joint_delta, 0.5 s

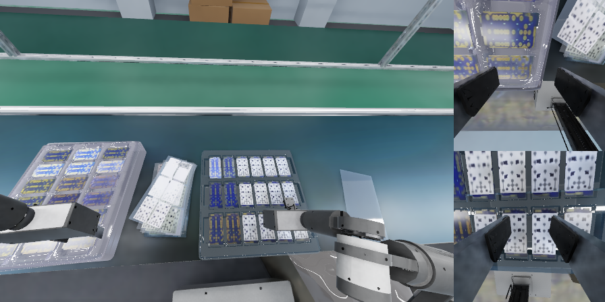R joints 146 -95 20 86 37 -100 -102, 407 -119 59, 28 5 -96, -3 -100 -6, 48. L joints -121 -78 111 -114 -33 136 -40, 376 408 126, -1 -3 -100, 4 -100 3, 71. Camera 284 90 620, 55 -9 -83, -6 -100 7

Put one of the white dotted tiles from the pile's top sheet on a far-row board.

R474757682721582374341501 L500500500500500500500499
